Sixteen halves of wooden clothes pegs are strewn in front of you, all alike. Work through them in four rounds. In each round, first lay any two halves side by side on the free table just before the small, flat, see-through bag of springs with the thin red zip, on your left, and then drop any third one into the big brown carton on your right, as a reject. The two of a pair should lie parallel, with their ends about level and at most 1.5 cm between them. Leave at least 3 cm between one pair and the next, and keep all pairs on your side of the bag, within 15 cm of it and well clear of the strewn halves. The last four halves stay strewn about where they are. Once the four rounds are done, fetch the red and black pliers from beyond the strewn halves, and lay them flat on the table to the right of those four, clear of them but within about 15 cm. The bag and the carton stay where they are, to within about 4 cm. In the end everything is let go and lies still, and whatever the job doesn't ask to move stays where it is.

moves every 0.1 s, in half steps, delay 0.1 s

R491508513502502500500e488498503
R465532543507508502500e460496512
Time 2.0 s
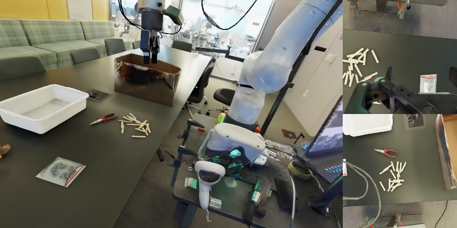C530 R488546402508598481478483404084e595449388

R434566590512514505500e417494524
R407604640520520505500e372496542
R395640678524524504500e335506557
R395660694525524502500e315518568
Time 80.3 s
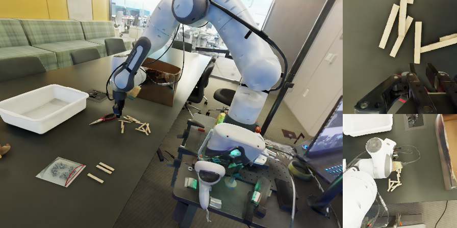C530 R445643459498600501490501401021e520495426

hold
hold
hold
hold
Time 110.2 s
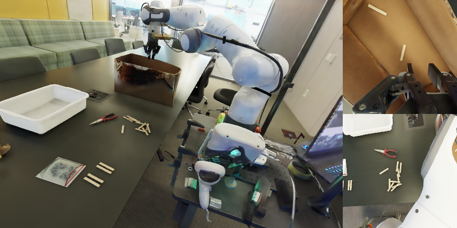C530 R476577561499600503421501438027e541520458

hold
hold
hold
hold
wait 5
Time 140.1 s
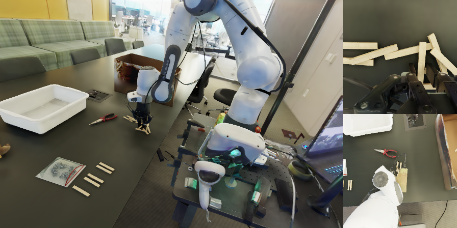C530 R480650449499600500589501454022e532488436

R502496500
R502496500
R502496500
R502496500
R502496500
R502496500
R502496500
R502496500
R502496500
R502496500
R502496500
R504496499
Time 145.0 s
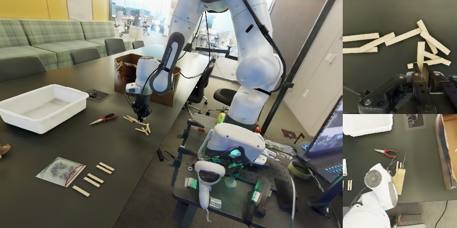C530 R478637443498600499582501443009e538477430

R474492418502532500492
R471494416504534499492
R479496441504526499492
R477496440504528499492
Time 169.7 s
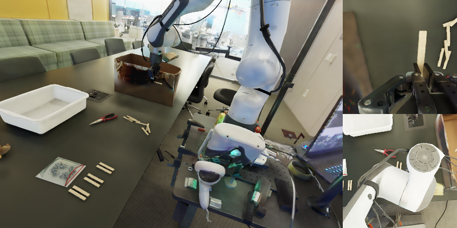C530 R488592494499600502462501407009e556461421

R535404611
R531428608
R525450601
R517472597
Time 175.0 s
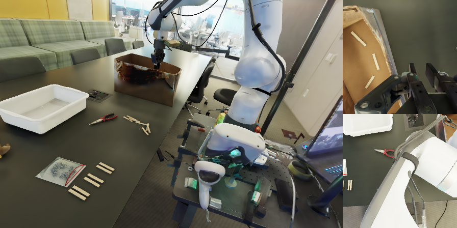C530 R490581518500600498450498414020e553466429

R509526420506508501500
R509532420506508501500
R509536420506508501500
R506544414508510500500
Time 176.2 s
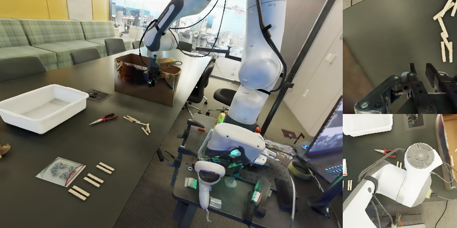C530 R486601488501600499434500425020e550463421

R501538428504508501500
R498544426505508503500
R496548427507508502500
R497556418505510503500
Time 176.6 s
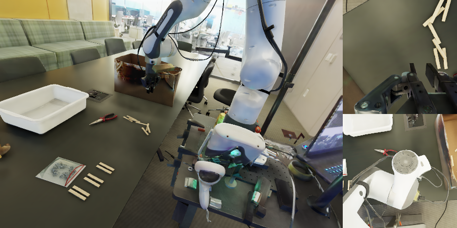C530 R485607478501600499429500430020e548463420

R497548431504506501500
R497550429504506501500
R495552427505508503500
R495556421505510503500
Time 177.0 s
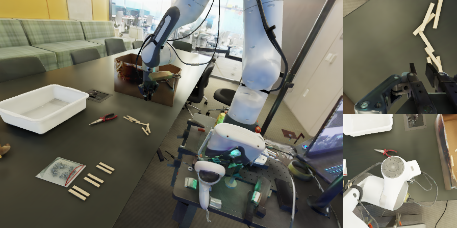C530 R484615469502600499425501434020e544465418

R497546431505506503500
R497552431503506503500
R498556433503506503500
R497562429503508503500
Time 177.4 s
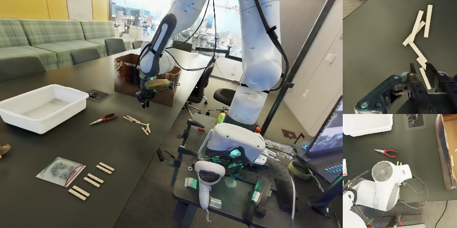C530 R482623460502600500422502438020e539468417

R497552439503506503500
R497552447501506504500
R500550457501506504500
R500546465501506504500
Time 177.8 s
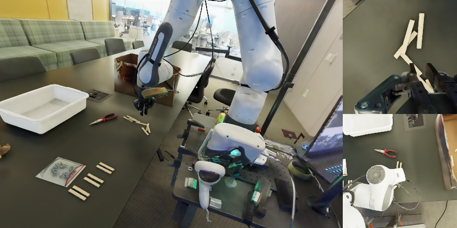C530 R482631452503600501419503441020e534472416

R499536471501504504500
R496532476501504506500
R495528481501504506500
R494526483
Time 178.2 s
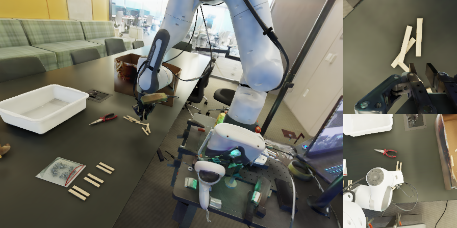C530 R482637450503600501417503444020e530476417

R496522484
R494520485
R494518485
R494514485
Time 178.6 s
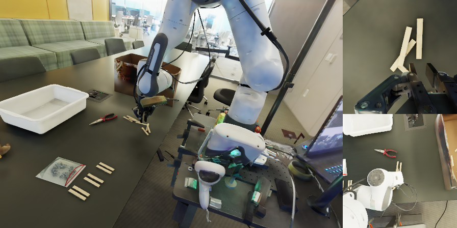C530 R482641450503600501416503445020e528478417

R495512487
R497512486
R497508486
R497504486
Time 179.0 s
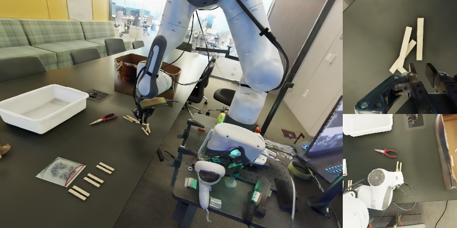C530 R482643450503600501416503445020e527480418

R496500484
R496498484
R499498486
R504498491
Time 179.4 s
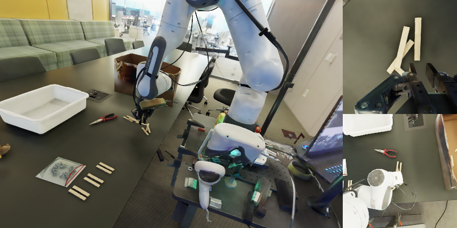C530 R481643449501600502417502445020e526481418

R507498494
R508496498
R504496501
R502496501
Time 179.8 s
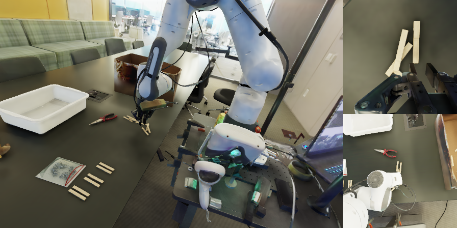C530 R481644448501600502417501445020e526481418

R500494500
R500494500
R500494500
R500494500
R500496500
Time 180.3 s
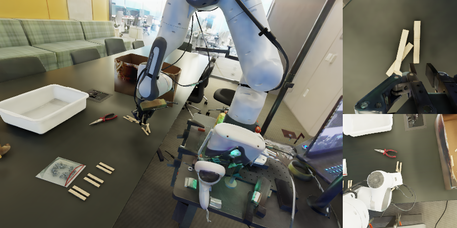C530 R481644448500600502416501445020e527480418

hold
hold
hold
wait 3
R502510500
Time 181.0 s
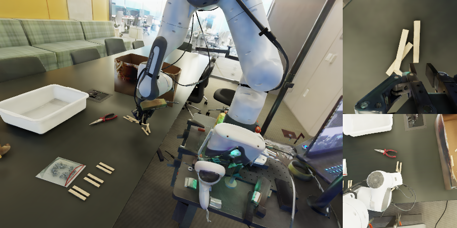C530 R482643448500600502417501445020e527480418

R502520500
R500522500
R500528500
R498534500
R497538503
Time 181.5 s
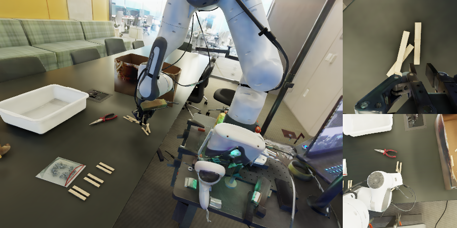C530 R482644447501600501417501445020e527480418

R493536504
R489534507
R487534507
R485532508
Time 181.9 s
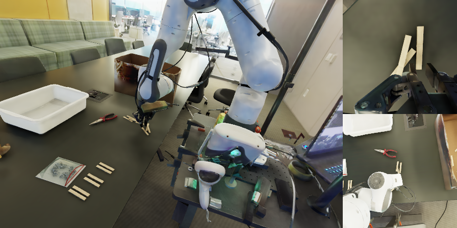C530 R483646447501600501417502445020e526482419

R486530510
R486528510
R486526510
R487526507
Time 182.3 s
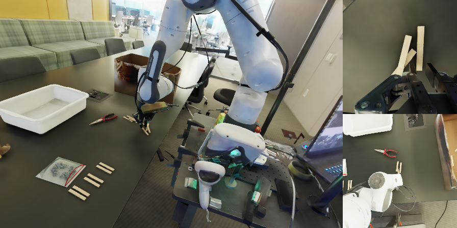C530 R483647447501600501417502445020e525483419

R487524507
R487522507
R487522507
R487520507
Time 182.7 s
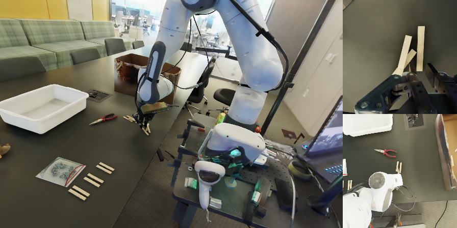C530 R483648447501600501417502445020e525484419

R489520507
R493516504
R495508503
hold
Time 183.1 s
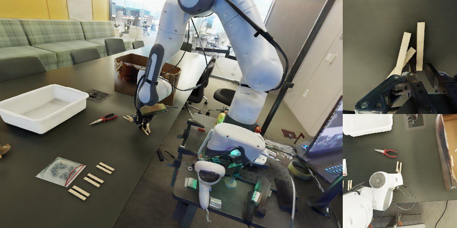C530 R482651448501600501417501445020e523486420

hold
hold
R504498499
R503498497
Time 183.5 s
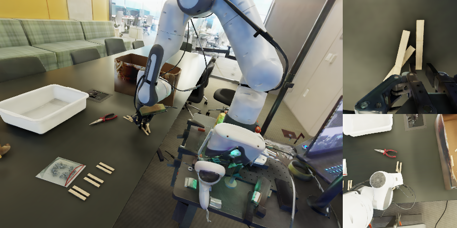C530 R481651448500600502417501445020e523487420

R503498497
R504498499
R504498499
R504498499
R504498499
R504498499
R504498499
R504498499
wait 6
R502498500500502500480
R502498500500502500480
R500498498500500500483
R498498499500500500492
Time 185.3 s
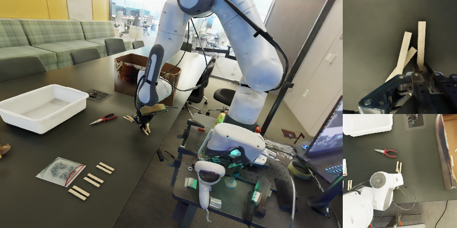C530 R482651448501600501416501445009e523486420

R496490499500500500492
R496482499500500500492
R496468499
R498454499
R501450496
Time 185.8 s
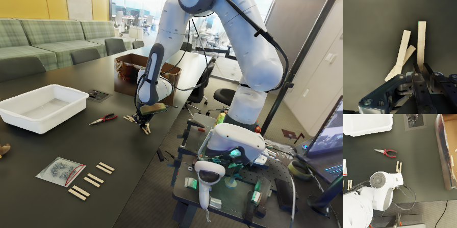C530 R481649448500600502416501445009e524485420

R503448495
R505454495
R505460497
R507472496
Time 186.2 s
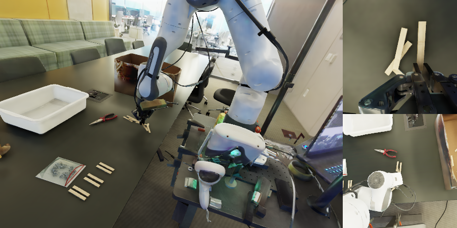C530 R481643448499600502416500445009e527480419

R508482498
R506490499
R506496499
R504496501
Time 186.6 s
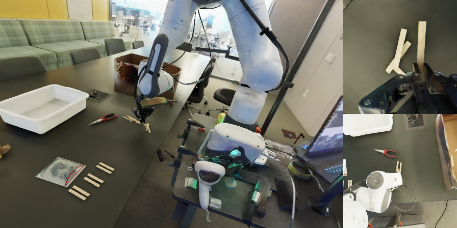C530 R481641448499600501416500445009e529478418

R502496501
hold
hold
hold
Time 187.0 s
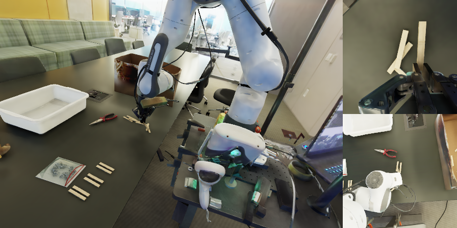C530 R482640448500600501417501445009e528478417

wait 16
R496492493
R492482485500498500492
R479478458500496500492
R469474431500492500492
